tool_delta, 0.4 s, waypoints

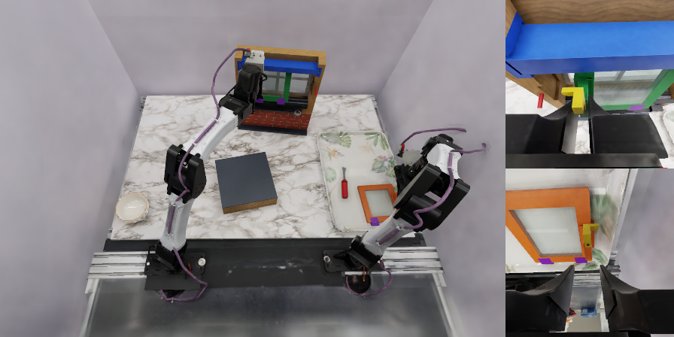R 550 866 383, 2 100 1, 100 -2 3, 37. L 9 687 746, 16 28 95, 99 -2 -16, 12. Camera 949, 0 87 50, 100 0 0

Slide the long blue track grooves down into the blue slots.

R500500500500500500499 L499501501500503500488
